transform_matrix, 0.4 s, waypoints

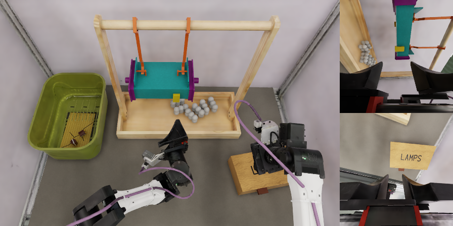R 271 -322 250, 40 11 -91, 27 -96 1, 43. L 399 -28 259, 94 33 3, -3 0 100, 88. Camera 4 -2 1050, 50 0 -86, 1 -100 1
right matrix: 0.875 0.267 0.404 0.271 0.246 -0.964 0.106 -0.322 0.418 0.007 -0.909 0.250; gripper: 0.043
left matrix: -0.326 -0.028 0.945 0.399 0.945 -0.005 0.326 -0.028 -0.005 1.000 0.028 0.259; gripper: 0.088

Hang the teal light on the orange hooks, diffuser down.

right matrix: 0.874 0.267 0.406 0.271 0.246 -0.964 0.105 -0.322 0.419 0.008 -0.908 0.251; gripper: 0.044
left matrix: -0.326 -0.021 0.945 0.385 0.946 -0.013 0.325 -0.024 0.005 1.000 0.024 0.265; gripper: 0.087
